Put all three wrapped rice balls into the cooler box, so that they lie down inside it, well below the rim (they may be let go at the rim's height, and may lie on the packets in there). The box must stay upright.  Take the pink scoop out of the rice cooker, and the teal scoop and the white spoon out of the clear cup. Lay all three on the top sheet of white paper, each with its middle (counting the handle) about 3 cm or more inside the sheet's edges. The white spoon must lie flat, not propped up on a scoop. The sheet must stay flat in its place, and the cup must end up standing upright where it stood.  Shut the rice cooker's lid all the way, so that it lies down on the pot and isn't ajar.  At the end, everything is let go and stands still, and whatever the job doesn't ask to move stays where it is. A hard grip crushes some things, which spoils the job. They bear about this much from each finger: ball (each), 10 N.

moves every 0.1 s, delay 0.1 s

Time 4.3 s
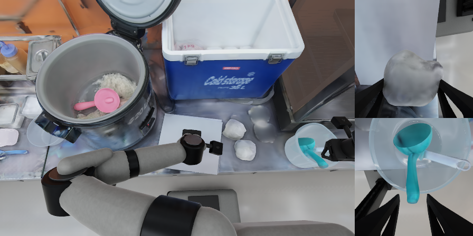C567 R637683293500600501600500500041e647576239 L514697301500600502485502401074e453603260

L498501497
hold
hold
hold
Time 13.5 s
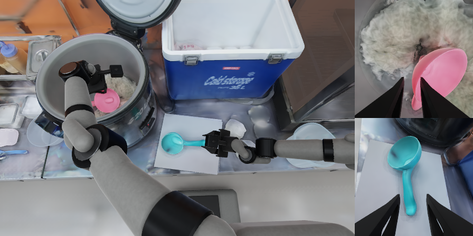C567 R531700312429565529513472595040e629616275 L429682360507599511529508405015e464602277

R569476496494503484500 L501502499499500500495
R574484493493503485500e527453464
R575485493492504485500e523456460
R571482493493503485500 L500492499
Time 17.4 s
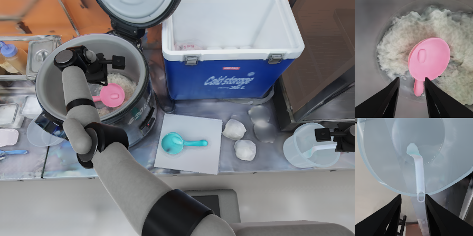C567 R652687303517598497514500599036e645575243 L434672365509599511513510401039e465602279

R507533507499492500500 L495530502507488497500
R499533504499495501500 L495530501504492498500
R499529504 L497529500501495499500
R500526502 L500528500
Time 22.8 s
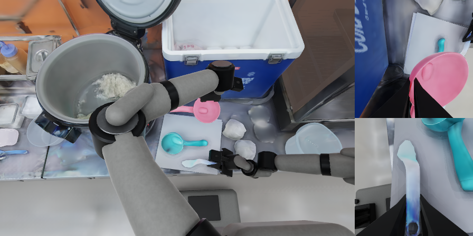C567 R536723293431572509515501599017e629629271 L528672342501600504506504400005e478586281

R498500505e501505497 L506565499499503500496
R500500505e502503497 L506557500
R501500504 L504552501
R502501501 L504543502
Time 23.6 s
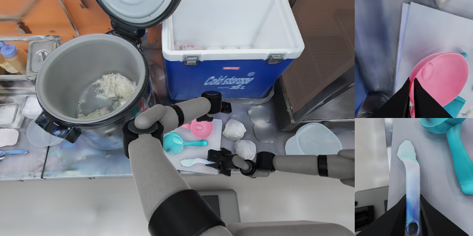C567 R534723294430571510515500599017e629631270 L529710340500600501504501400005e484611286

L503501505
L503499505
L503499505
L503499505
L502499505
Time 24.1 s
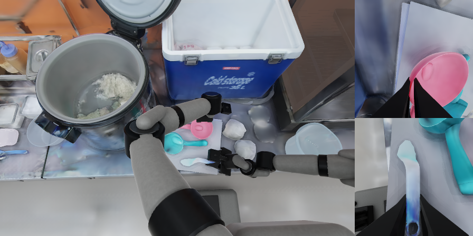C567 R534723295430571511515500599017e629631270 L529711341500600501504501400005e484612286

L501499503
L500500502
hold
hold
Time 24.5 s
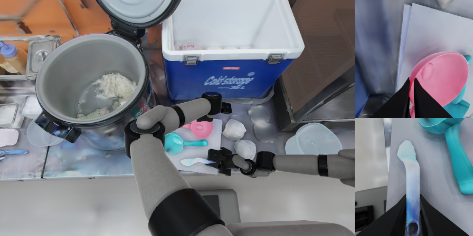C567 R534723295430571511515500599017e629631270 L530711341500600502503502400005e484612286

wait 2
R500500500500500500519 L501499501500500501526
R500500500500500500519 L501499501500500500526
R506488499500500500515 L500486499500500500520
R513477497 L498473498
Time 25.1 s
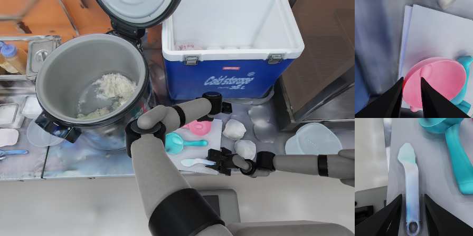C567 R535723294430571511515500599034e630629270 L530711342500600503503503400027e484611286

R515468498499501497500 L490467490
R515465500498503494500 L477469483
R516456503496506487500 L460477469499499502512
R522452507494509480500 L449482459499498503512
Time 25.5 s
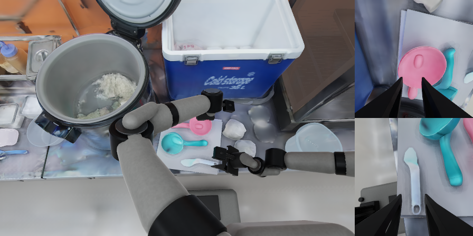C567 R540711293435576509518504598034e635619269 L528699337503600503501503400031e477603282

R539463515494509478523 L445484454498498502514
R555479521495509478523 L446482456499498502509
R568499524495510477530e507480495 L447483457499498501512
R565507523494510478519e503491498 L451484455499499500509
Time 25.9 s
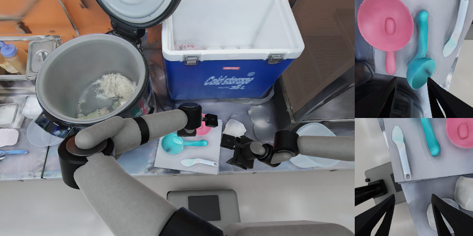C567 R556699298463592507531505595060e637605271 L509693318500600502502502400048e462591268

R557518520493510479525 L449487454499498501512
R549527512491509480516 L449487455500498501508
R524528509494506485509 L450488456500499501512
R504528505496504490500 L450489455500499501509
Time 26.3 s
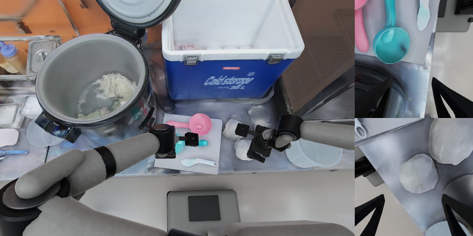C567 R580706307493600502545501589087e636605272 L490688299500600500502500400063e452580248

R495518498498502495500 L453492456500499501515
R494507497 L456493456499498500511
L466494466499498500506
R500499502 L474495474
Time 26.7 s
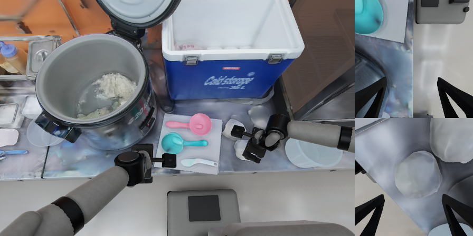C567 R580712306499600499548501588088e632612276 L473686282499600500503500400078e451573225

R499499502 L488497487
R500499502 L496499494
L500500498
L500500498
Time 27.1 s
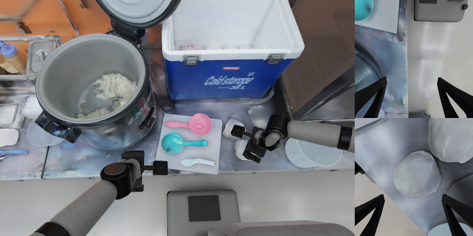C567 R580712306500600499548501588088e632612276 L468685277499600500504500400079e452571217

L500500498
L501500498
L501500498
L500501498
L500501498
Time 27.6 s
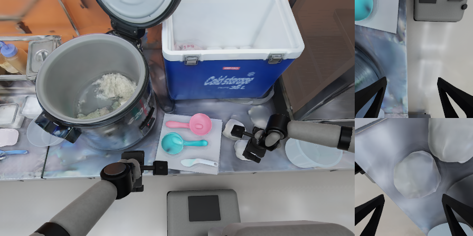C567 R580712306500600500548500588088e632612276 L468685277499600500504500400079e452571217

hold
hold
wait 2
R500511503
R501521506
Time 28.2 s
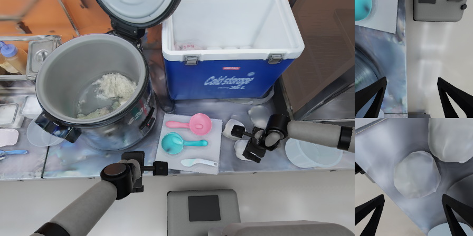C567 R580712307500600500548500588088e631612276 L468685277499600500504500400079e452571217

R500525506
R495525500
R494522499499499502495
R496521499499499502495
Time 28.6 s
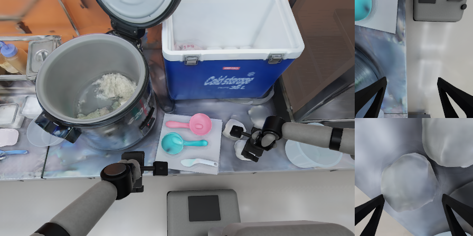C567 R581720309502600500549499587088e629616277 L468685277499600500504500400079e452571217

R499513500500499501495
R498505499500500501495
R497502499500499501495e502506497
R497502499500499501495e502505497
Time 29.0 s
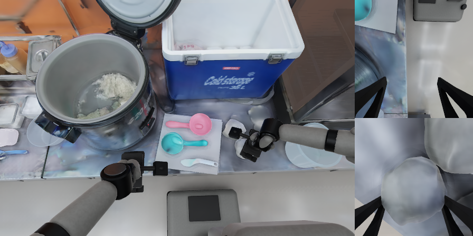C567 R581725309501600500548499587080e628619277 L468685277499600499504500400079e452571217

R498501499500500501495
R500501498499500500495
R500500499500500500495
R499500499500500500495
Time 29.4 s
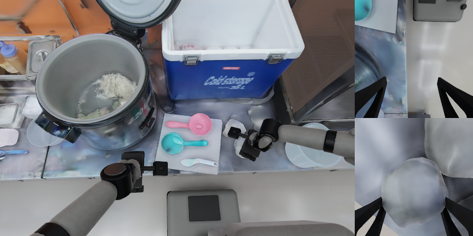C567 R580725310500600501548499588076e628620277 L468685277499600499504500400079e452571217

R500490499
R500480499
R500462501500500500508
R502448507
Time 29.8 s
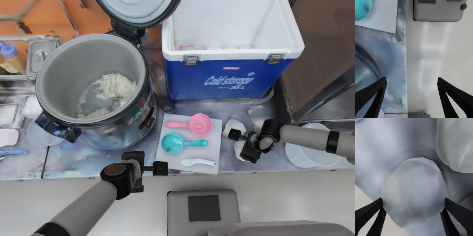C567 R579721306499600497548503588074e630618276 L468685277499600499504500400079e452571217

R503445510
R504449509
R504471505
R503489506
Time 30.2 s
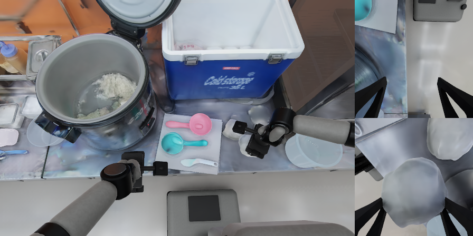C567 R579702307499600498548502588074e633608275 L468685277499600499504500400079e452571217

R502498504
R502498503
R501499503
R502499502e502504499
R501499502
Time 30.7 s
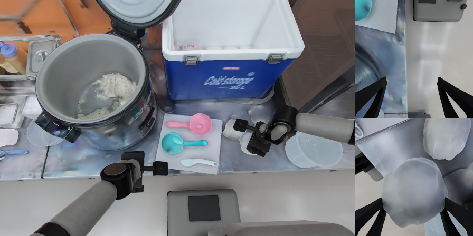C567 R580700308499600499548501588074e634606275 L468685277499600499504500400079e452571217

hold
hold
hold
R499481510502497499500
R498462519504494498500
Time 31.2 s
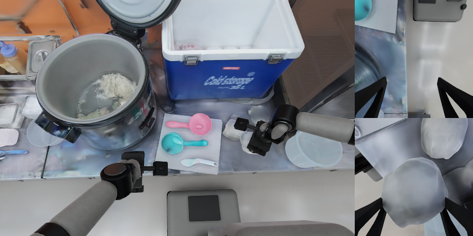C567 R580700309500600499548500588074e634605275 L468685277499600499504500400079e452571217

R496445529507492499500
R497437535509492499500
R498437534508492498500
R498437533507492497500
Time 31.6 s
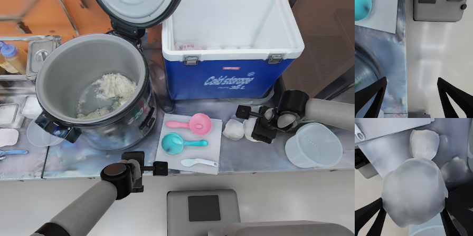C567 R579680318502600507538492592074e633593275 L468685277499600499504500400079e452571217

R497438536508492497500e486452495
R496440539508491497500
R495444543508490498500
R494446546508491498500
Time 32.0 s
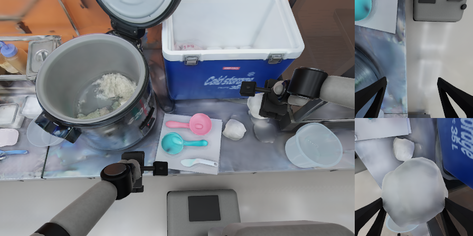C567 R578657332504598518526482595074e628576273 L468685277499600499504500400079e452571217

R494450548508491498500
R494454549508490497500
R494458551507490497500
R494460554507491497500
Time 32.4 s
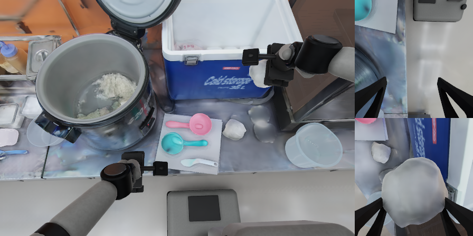C567 R576638352505596529513470595074e621567273 L468685277499600499504500400079e452571217

R493469557507491498500
R490474561507490498500
R490491557506490498500
R491506552505491498500
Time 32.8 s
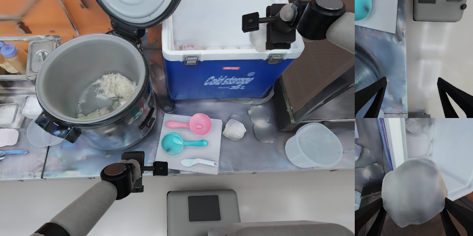C567 R574624376504591542500458591074e612567278 L468685277499600499504500400079e452571217

R491523545503491498500
R491528543504492499500
R490531540504492499500e476535524
R491534539504493499500
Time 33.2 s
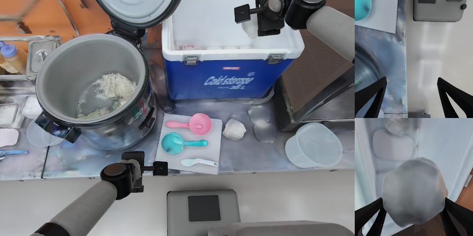C567 R572631396502588548488452587074e602577288 L468685277499600499504500400079e452571217

R492532530503494499500
R491528523502495499500
R492515512501497500500
R491505503
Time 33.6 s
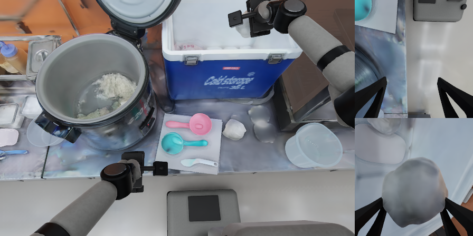C567 R571643407501586552482449584074e591588294 L468685277499600499504500400079e452571217

R494499500
R497499500
R497499500
R497499500
R497499500
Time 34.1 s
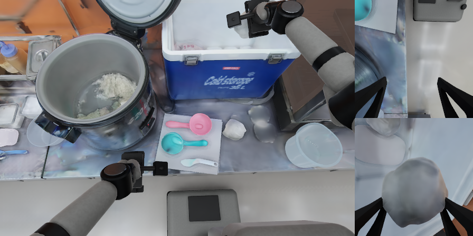C567 R571644408500586552482449584074e589588294 L468685277499600499504500400079e452571217

R498499500
R498499500
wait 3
R499499500500500500514
R500499500500500500509
R500486490498499500500
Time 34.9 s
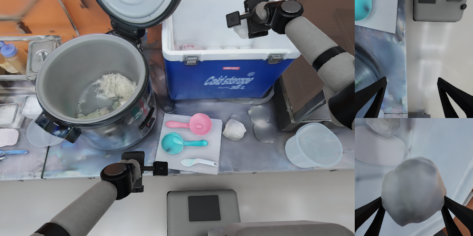C567 R570643408500585552482449584082e590587294 L468685277499600499504499400079e452571217

R500473479496499500500
R506461462494500499500
R515459450493501498500
R517476439492501498500
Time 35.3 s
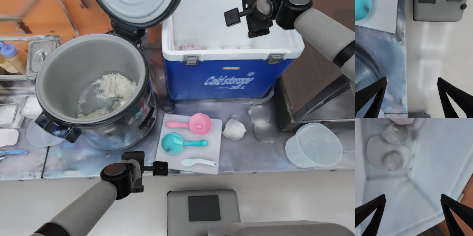C567 R565633396496588547477453585084e599579289 L468685277499600499504499400079e452571217

R516489434492501499500
R514503432492500499500
R513508434492500498500
R512522439492500498500
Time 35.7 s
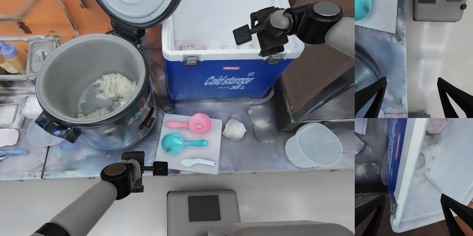C567 R567630369497593536473464589084e614566276 L468685277499600499504499400079e452571217

R509531445492500499500e524500481
R508548457491500499500e519512494
R508559467491500499500
R509572476490500498500
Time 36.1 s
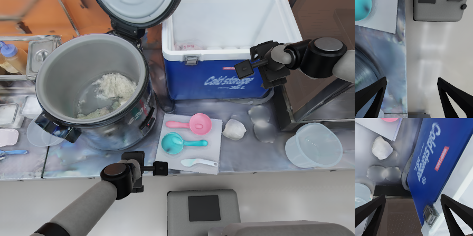C567 R569643348497596526470474592084e622566270 L468685277499600499504499400079e452571217

R504572482491499499500
R501571485492498499500
R503572485492499499500
R503572482492499499500
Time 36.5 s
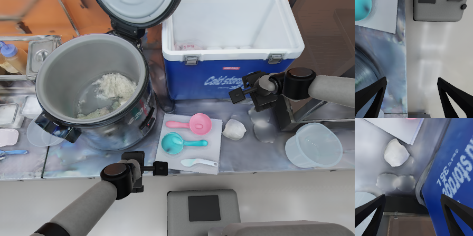C567 R571671341499599515468485594084e622577277 L468685277499600499504499400079e452571217

R501571480492498499500
R501569479492497499506
R500568479492498499506e496547511
R500555486494498499500e496541508
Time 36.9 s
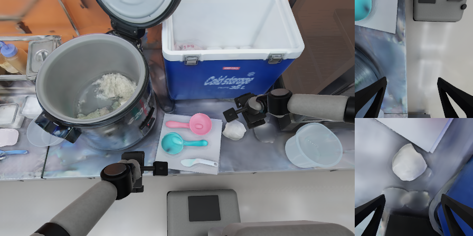C567 R571698334500600505465495594086e620592283 L468685277499600499504499400079e452571217

R500543492495499500500
R501522498
R501506502
hold
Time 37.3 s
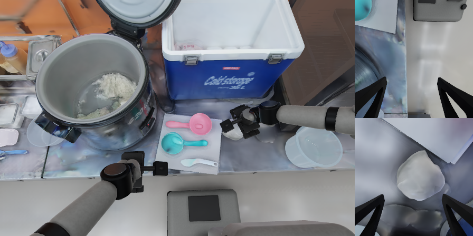C567 R571712330500600499464501593088e618603285 L468685277499600499504499400079e452571217

hold
hold
hold
hold
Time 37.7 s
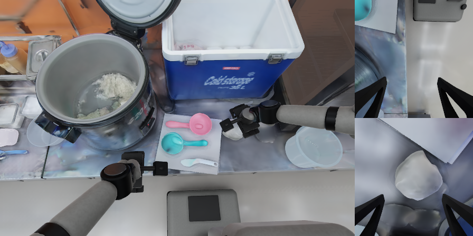C567 R571712331500600500463500593088e618603285 L468685277499600499504499400079e452571217

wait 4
R498511503
R496521506
R495526502
R495526497
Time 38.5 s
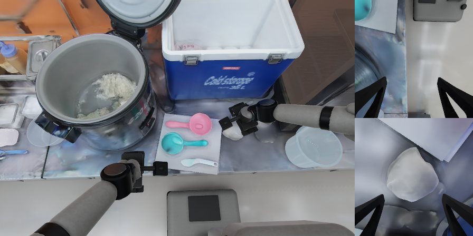C567 R571716334501600501464499593088e616606286 L468685277499600499504499400079e452571217

R496523498499500500495
R498520500500500500495
R497511499500500501495
R497504499501500501495
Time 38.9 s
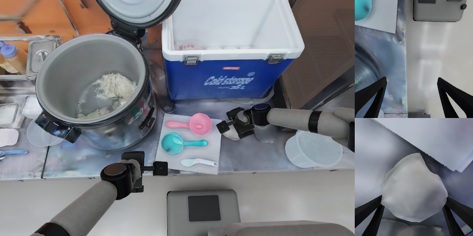C567 R571724333502600499464502593084e613612287 L468685277499600499504499400079e452571217

R498500501501500501495
R499500501501500501495
R499500500501500501495
R499501500501500501495
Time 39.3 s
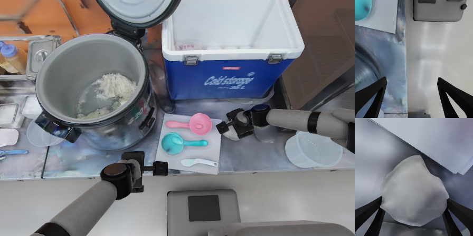C567 R570725333501600499464501593078e613613287 L468685277499600499504499400079e452571217

R500501501501500500495
R499501500500500500495
R500490499
R500480499
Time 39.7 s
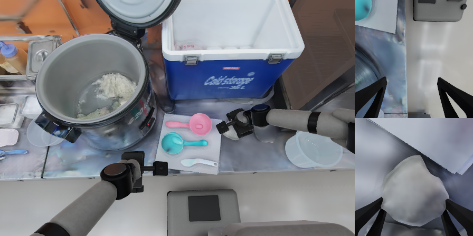C567 R570725333501600500463501593074e614612287 L468685277499600499504499400079e452571217

R500463499500500500508
R505448504
R507445504
R507450503
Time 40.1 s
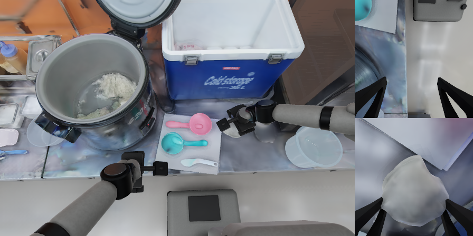C567 R568710333499600500462499592074e617604286 L468685277499600499504499400079e452571217

R507472500
R507490500
R505499498
R504501497
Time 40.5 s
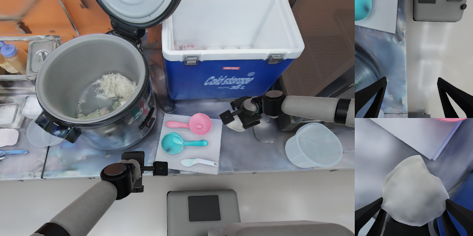C567 R568699335499600502462497592074e619595284 L468685277499600499504499400079e452571217

R505501497
R504501497
R503501498
R502500499
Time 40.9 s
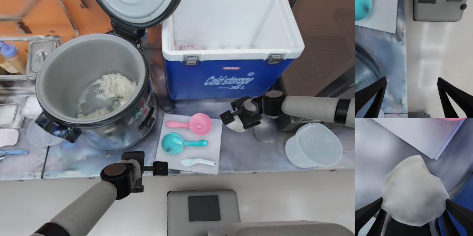C567 R569700334500600501462499593074e619595284 L468685277499600499504499400079e452571217

hold
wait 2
R500480504501501500500
R499458509503502500500
R497438516506502501500
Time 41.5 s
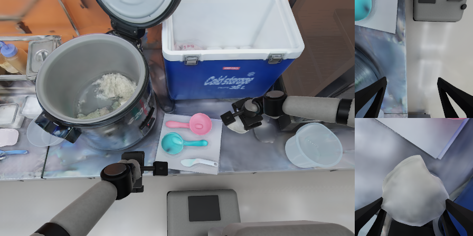C567 R570697332501600499464501593074e620593283 L468685277499600499504499400079e452571217

R495428522508502501500
R496428520507502500500
R496430519506502500500
R495430519507502501500
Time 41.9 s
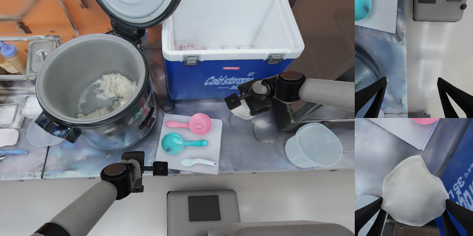C567 R568672339500600506467494594074e621579279 L468685277499600499504499400079e452571217

R496429520507503501500
R496432526507503501500
R496435533508502500500e494485497
R496445545508502500500e488495507
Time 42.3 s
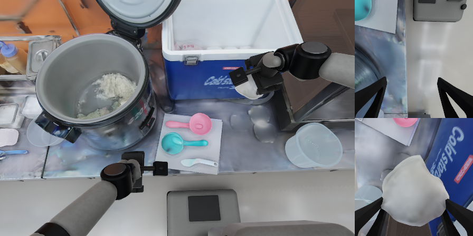C567 R567645347499599513471487595074e620569275 L468685277499600499504499400079e452571217

R495454552508502500500
R493469559507502500500
R489478562506501501500
R488494563506500501500
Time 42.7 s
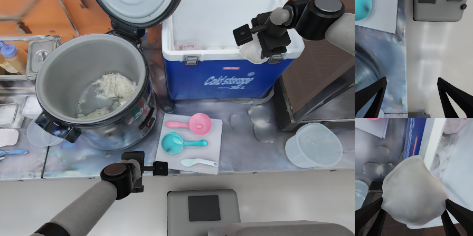C567 R567627369500597524478476595074e612569280 L468685277499600499504499400079e452571217

R490510560505500500500
R490529546504500500500
R488540532503500501500
R489540520503499501500
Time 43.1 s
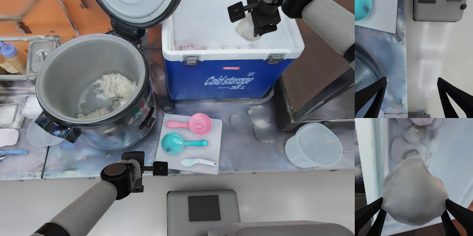C567 R566632391501595530481470594074e598578290 L468685277499600499504499400079e452571217

R491533513504499501500
R494517507503499500500
R497501505
R496495504
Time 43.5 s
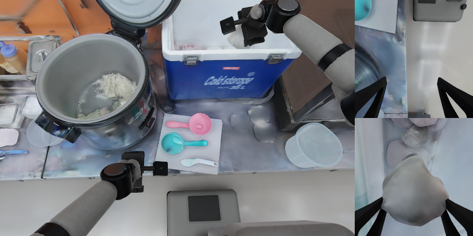C567 R564645394500595531482470594074e593586293 L468685277499600499504499400079e452571217

R496495504
R496495504
R496495503
R497496502
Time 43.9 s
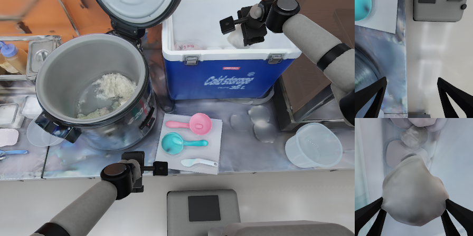C567 R564645394500595532482469593074e593586293 L468685277499600499504499400079e452571217

R498497502
R500498501
R498498501
hold
